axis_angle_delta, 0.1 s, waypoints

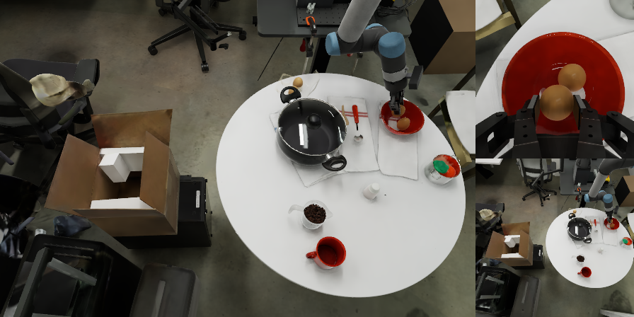R 465 303 88, 21 41 -89, 89 -46 0, 37. Camera 1234 -305 1106, -47 0 -88, 0 100 0

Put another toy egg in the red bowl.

position: -0.2 0.4 -3.2; rotation: -0.05 0.50 0.87 0.1; gripper: 0.0
